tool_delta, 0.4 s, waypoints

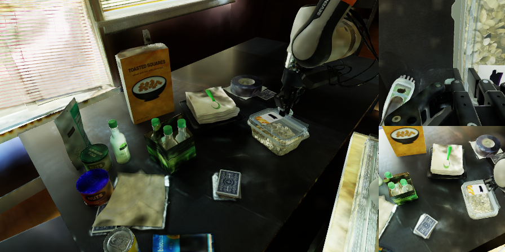R 322 461 677, -4 100 -2, -86 -4 -50, 15. Camera 549, -3 60 80, 100 5 0

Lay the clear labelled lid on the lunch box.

R504498493500500499485
